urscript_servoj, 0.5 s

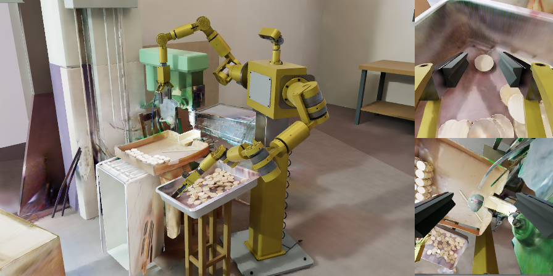R joints 53 74 69 69 -3 72 34, 441 -453 906, -1 -2 -100, -69 -72 2, 91. L joints 25 62 19 -89 -21 36 -73, 522 79 562, 43 -49 -76, -71 -71 5, 51. Camera 926 1687 1468, -31 -89 -34, -94 33 0
servoj([0.9290, 1.2847, 1.2094, 1.1995, -0.0456, 1.2553, 0.6004]) # right
rq_move(0) # right
servoj([0.4442, 1.0790, 0.3262, -1.5587, -0.3716, 0.6291, -1.2681]) # left
rq_move(112) # left

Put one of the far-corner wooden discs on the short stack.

servoj([0.9318, 1.2819, 1.2072, 1.2019, -0.0483, 1.2552, 0.5976]) # right
servoj([0.4599, 1.0781, 0.3221, -1.5442, -0.3556, 0.6128, -1.2738]) # left
rq_move(108) # left
